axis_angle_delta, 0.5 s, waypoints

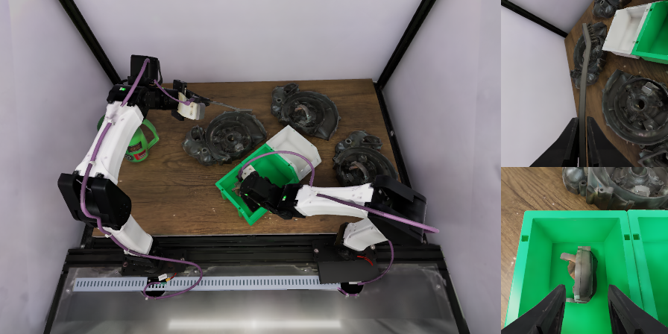R 204 -10 93, 56 39 -73, 60 -80 3, 37. L 399 99 308, 31 -80 -52, -63 23 -74, 6. Camera -141 -13 916, 46 -1 -89, -6 -100 -2

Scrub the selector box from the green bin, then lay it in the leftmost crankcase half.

right position: 0.1 0.1 -5.5; rotation: 0.87 -0.50 0.01 0.9; gripper: 3.7
left position: 0.0 -0.1 0.1; rotation: -0.82 0.55 0.14 0.6; gripper: 0.0
